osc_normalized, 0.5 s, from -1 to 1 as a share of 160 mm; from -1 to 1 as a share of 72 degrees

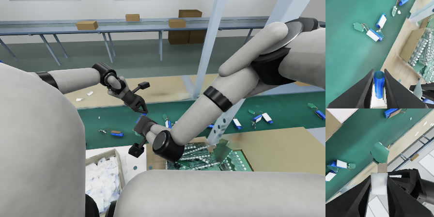R 383 146 182, 70 37 -61, 14 76 63, 27. L 473 157 171, 1 -57 -82, -72 -58 39, 19. Base. Camera 66 62 612, 70 1 -72, 2 -100 0

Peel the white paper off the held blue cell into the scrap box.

[-0.445, 0.508, -0.068, 0.032, 0.410, -0.129, 0.47, -0.375, 0.579, -0.023, 0.016, 0.000, -0.012, 1.00, 0.000, 0.000, -0.002]
